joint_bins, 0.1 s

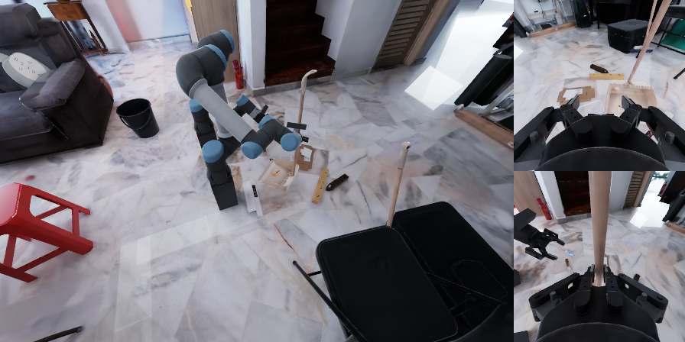R joints -235 -98 127 -101 -36 -117, 463 -334 537, 55 61 -56, 77 -64 7, 17. L joints -238 -66 142 -215 -77 -8, 435 -81 406, 58 -50 -64, -68 -74 -5, 85. Camera -18 -997 1227, 21 59 -78, 93 -36 -2

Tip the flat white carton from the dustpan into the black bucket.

142 129 124 134 127 123 1 128 128 128 128 128 128 255
